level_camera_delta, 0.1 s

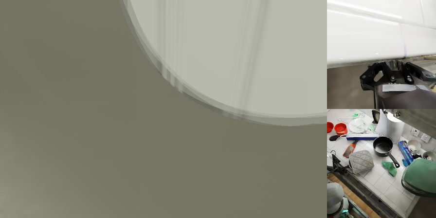R -800 1072 1436, -26 87 43, 42 -29 86, 31. Camera 964, 0 54 84, 100 0 0

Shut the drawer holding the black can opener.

R499494497500499500501
